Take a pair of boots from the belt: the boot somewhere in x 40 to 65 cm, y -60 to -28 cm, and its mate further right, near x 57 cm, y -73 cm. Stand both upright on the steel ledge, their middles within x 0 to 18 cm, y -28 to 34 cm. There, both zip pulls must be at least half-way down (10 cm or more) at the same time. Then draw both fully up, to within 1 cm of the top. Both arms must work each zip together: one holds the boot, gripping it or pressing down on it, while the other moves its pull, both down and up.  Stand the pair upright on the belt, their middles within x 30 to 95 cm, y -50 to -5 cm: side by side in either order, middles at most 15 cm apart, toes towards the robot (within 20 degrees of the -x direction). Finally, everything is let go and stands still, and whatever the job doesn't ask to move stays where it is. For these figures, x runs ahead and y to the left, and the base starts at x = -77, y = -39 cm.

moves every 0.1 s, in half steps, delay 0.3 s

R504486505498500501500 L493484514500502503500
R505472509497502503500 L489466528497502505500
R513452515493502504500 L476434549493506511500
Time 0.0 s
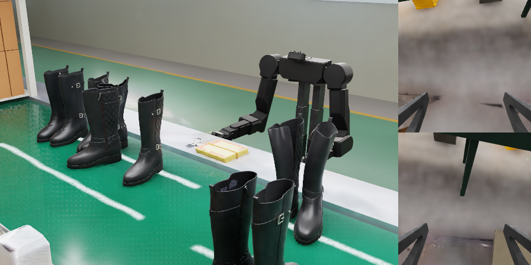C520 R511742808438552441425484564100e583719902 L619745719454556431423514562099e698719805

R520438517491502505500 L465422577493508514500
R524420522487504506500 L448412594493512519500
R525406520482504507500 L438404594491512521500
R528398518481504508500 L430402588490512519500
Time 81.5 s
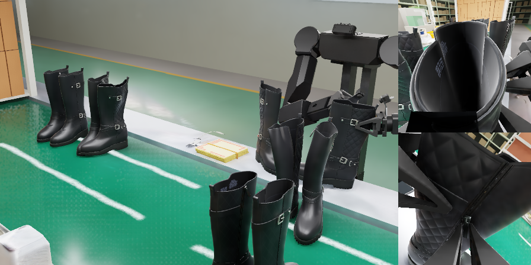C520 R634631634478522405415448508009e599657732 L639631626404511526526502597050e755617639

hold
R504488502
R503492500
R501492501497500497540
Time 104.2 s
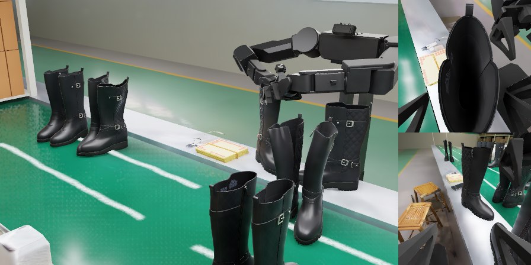C520 R600630708546520413412501453075e555601821 L576624679472559575594499535099e658580629

L501494504
L500496503
L500496503
hold
hold
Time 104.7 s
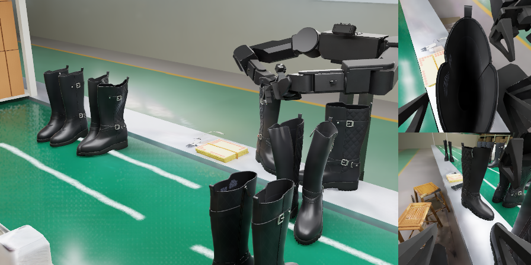C520 R600630708546520413412501453075e555601821 L576624680472559576594500535099e657580629

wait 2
L499498499500502500460
L500498500500502500460
L497498497500498500460
L499498493500498500460
L502498493500500500460
L499498493500498500460
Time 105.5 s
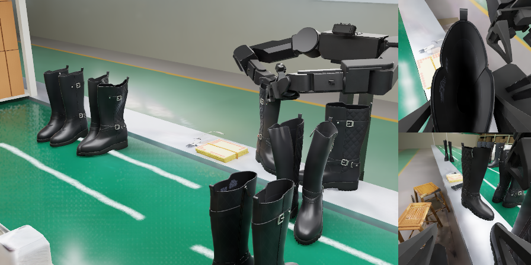C520 R600630708546520413412501453075e555601821 L576624681473559576594500534053e657580629

L499498493500498500460
L500498494
L499498496
L499498496
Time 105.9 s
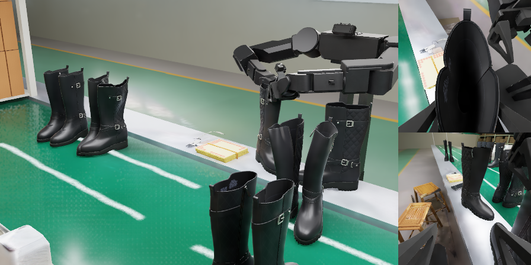C520 R600630708546520413412501453075e555601821 L576624681473559576594500534053e657580629

hold
L497480497
L497460497
L485448484500482500490
L470434467499466501490
L468444453497456503490
L467464446496448501490
L468478448500444500490
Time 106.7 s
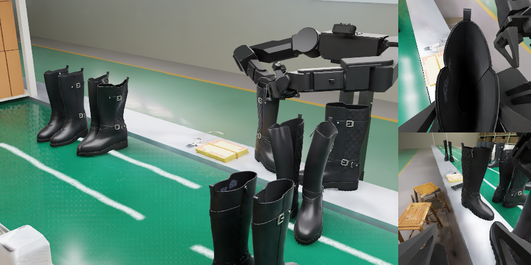C520 R600630708546520413412501453075e555601821 L571619678463559572588497547053e658577628

L469474458500446500490
L464468460500446503490
L461466460497448503490
L460470453498446504490
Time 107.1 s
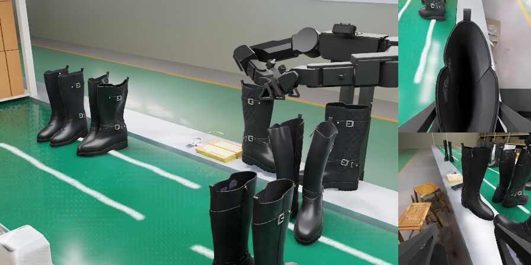C520 R600630708546520413412501453075e555601821 L561618663437561548558496581053e664573625

L456474448498446504490
L451480447498446504490
L444486454498446504490
L437490457498446504490
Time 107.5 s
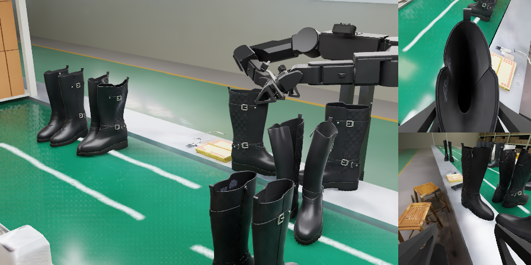C520 R600630708546520413412501453075e555601821 L553617647422562514515497599053e663573626

L436498445498444504490
L442500439498444504490
L445498439500446503490
L450490448500456506490
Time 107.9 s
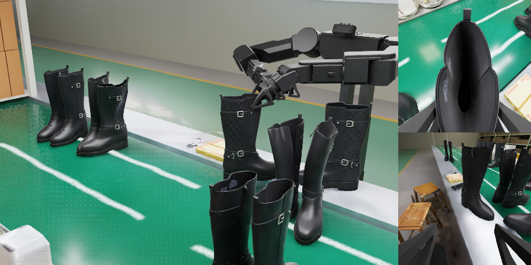C520 R600630708546520413412501453075e555601821 L544619634424561479473499596053e654574632

L453486454500460506490
L464486457500466506490
L469488463498470504490
L479486473498480504490
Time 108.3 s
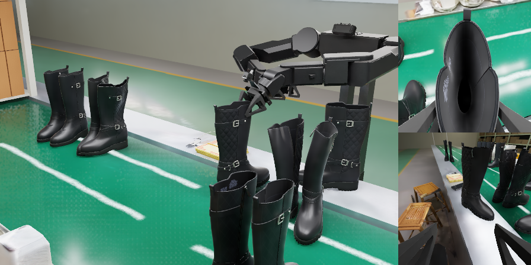C520 R600630708546520413412501453075e555601821 L535621622435561455442499582053e641576642

L484484482498486504490
L489482491498492504490
L492482500
L491482508
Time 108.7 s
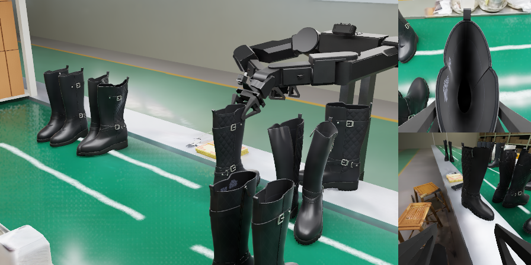C520 R600630708546520413412501453075e555601821 L532622616442561445430498572053e633578650

L490482512
L490482512
L490482512
L491484511
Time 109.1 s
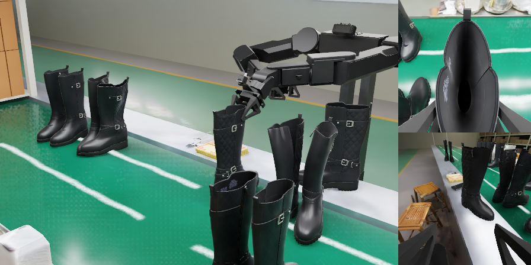C520 R600630708546520413412501453075e555601821 L532622615443560444429498570053e632578652

L493484507
L496486501
L497486500
L497486500
L497486500
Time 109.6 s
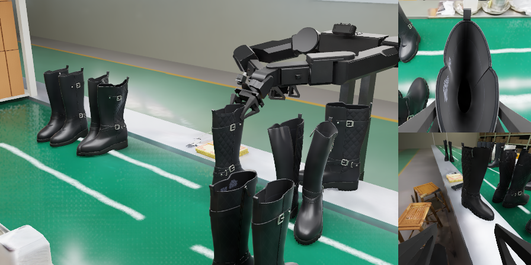C520 R600630708546520413412501453075e555601821 L531622616443560444429498570053e632578652

L499490499
L499494501
hold
hold
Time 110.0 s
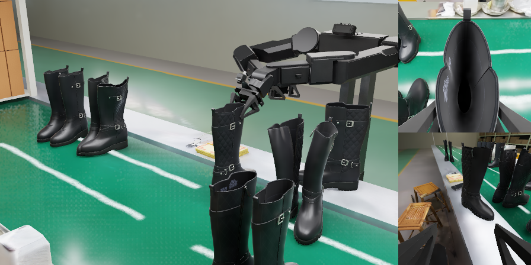C520 R600630708546520413412501453075e555601821 L531620616442559444429497570053e632577652

L500516500
L500532500499500501490
L503546500
L507562502
L507560502
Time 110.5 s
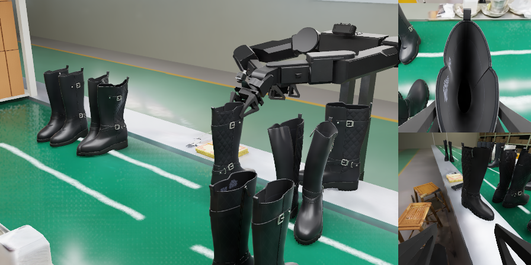C520 R600630708546520413412501453075e555601821 L530620616441557443429498571053e631579652

L506546497
L504528496
L504520496
L506520497
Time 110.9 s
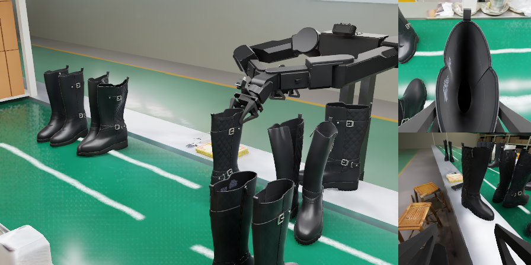C520 R600630708546520413412501453075e555601821 L530627617441558444430497571053e631581653

L504520499
L504520499
L506520497
L504518499
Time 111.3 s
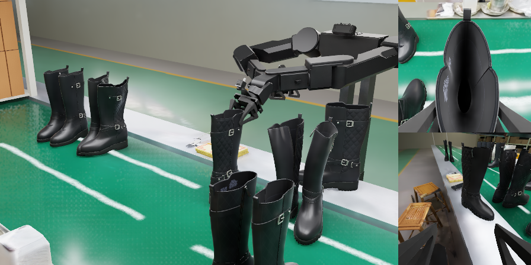C520 R600630708546520413412501453075e555601821 L530627616441558443429497571053e631582653

L504510499
L503502497
hold
hold
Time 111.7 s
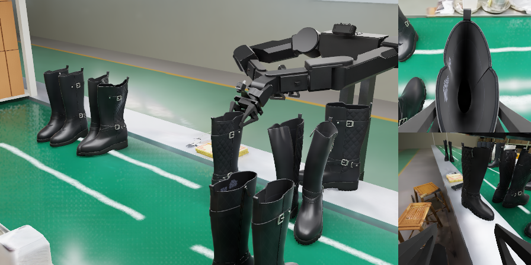C520 R600630708546520413412501453075e555601821 L531629616442558444429497571053e631583653

R500498500500500500526 L501502499500500500540
R500498500500500500526 L501502499500500500540
R500498500500500500515 L503504500500500500540
L503506500501500499523
L503506500501500499508
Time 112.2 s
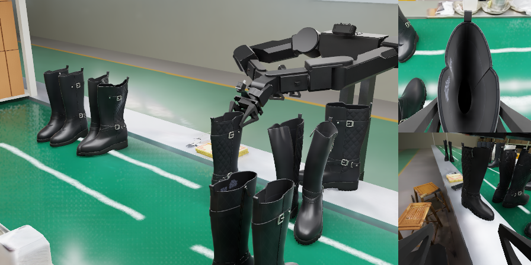C520 R600630708546520413412501453098e555601821 L530628616441557443429498571077e631583653

L501506501
L501504501
hold
hold
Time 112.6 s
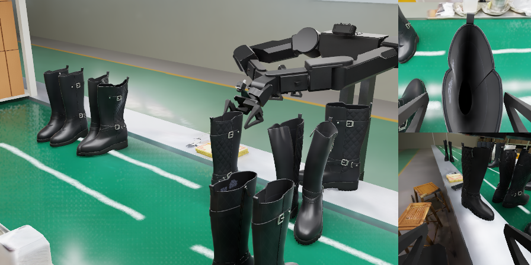C520 R600630708546520413412501453100e555601821 L530628616441557443429498571099e631583652

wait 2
L513486515
L530472530
L550446552501506501500
L570418553498506504500
L584398545494512508500
L594402538492516510500
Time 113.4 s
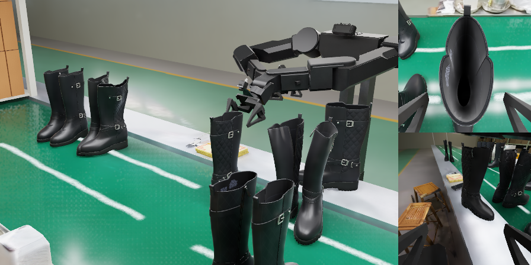C520 R600630708546520413412501453100e555601821 L537627622444559442427498569099e636581647

L610412508491516511500
L617416486491516511500
L621416476488512511500
L621414476487512512500
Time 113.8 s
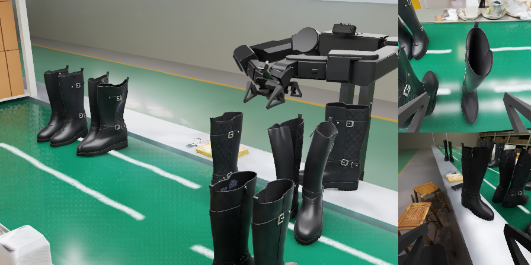C520 R600630708546520413412501453100e555601821 L555610626438553443432498573099e653573633

L621428476487510512500
L629444466490504512500
R514484482501498501500 L632470458491498511500
R527470467504496502500 L632482452491494511500
